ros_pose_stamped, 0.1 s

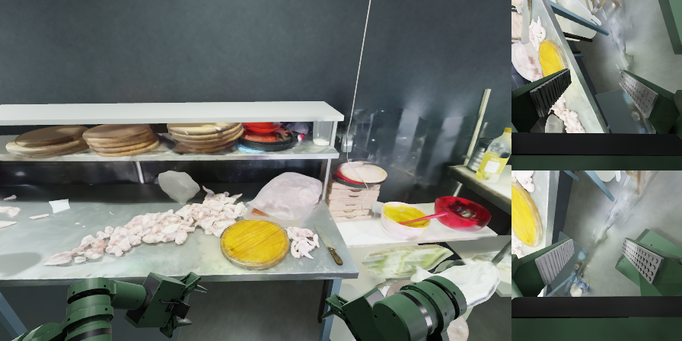R 457 -195 136, 37 21 -91, -79 -45 -42, 74. L 528 166 147, 49 -29 -82, -71 42 -57, 75. Base. Head 0 26. Camera 100 1 770, 89 0 -45, 0 -100 -1
right_pose: {position: {x: 0.4568, y: -0.1945, z: 0.1365}, orientation: {x: -0.844, y: 0.490, z: -0.110, w: 0.188}}
right_gripper: {position: 0.0743}
left_pose: {position: {x: 0.5277, y: 0.1658, z: 0.1465}, orientation: {x: -0.472, y: 0.829, z: -0.259, w: 0.149}}
left_gripper: {position: 0.0751}
base: {forward: 0.0000, left: 0.0000, turn_left: 0.000}
head: {pan: 0.000, tilt: 0.460}

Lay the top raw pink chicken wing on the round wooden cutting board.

right_pose: {position: {x: 0.4568, y: -0.1945, z: 0.1365}, orientation: {x: -0.844, y: 0.490, z: -0.109, w: 0.188}}
right_gripper: {position: 0.0739}
left_pose: {position: {x: 0.5275, y: 0.1658, z: 0.1463}, orientation: {x: -0.472, y: 0.829, z: -0.259, w: 0.150}}
left_gripper: {position: 0.0750}
base: {forward: 0.0095, left: -0.0005, turn_left: 0.001}
